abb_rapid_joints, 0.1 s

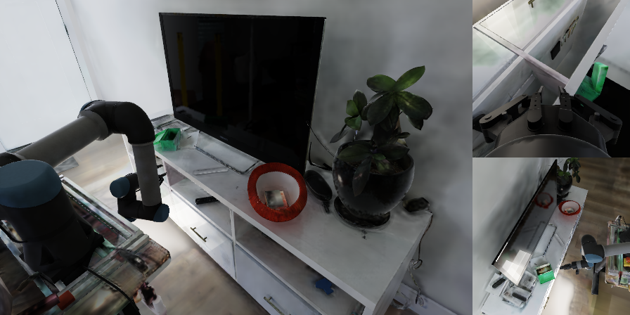R joints -167 0 99 -259 -95 -118, 588 254 151, 93 13 -33, 22 53 82, 32. Camera -174 -625 882, 74 43 -53, 47 -88 -5
MoveAbsJ [-166.9,-0.5,99.2,-259.3,-94.7,-117.7], vmax, fine, tool0;
g_MoveTo 32.2;

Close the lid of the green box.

MoveAbsJ [-166.8,-0.7,97.7,-260.7,-92.0,-117.2], vmax, fine, tool0;
g_MoveTo 31.9;
